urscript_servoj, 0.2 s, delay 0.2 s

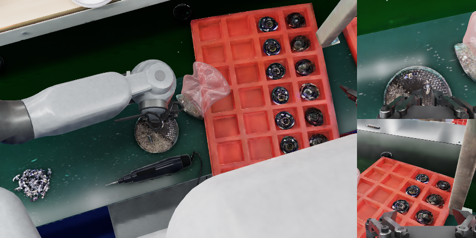R joints 82 -74 -85 115 3 -30 -79, 287 -465 194, 74 28 -61, 35 -94 0, 89. L joints -15 -70 82 -95 -154 20 -66, 352 -1 37, 0 0 -100, -20 -98 0, 18. Camera 104 25 1084, 22 -7 -97, -29 -96 0
servoj([1.4372, -1.2833, -1.4891, 2.0112, 0.0536, -0.5171, -1.3703]) # right
rq_move(0) # right
servoj([-0.2558, -1.2166, 1.4292, -1.6535, -2.6842, 0.3519, -1.1515]) # left
rq_move(204) # left

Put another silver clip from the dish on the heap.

servoj([-0.2319, -1.2204, 1.4327, -1.6318, -2.6595, 0.3553, -1.1343]) # left
rq_move(205) # left
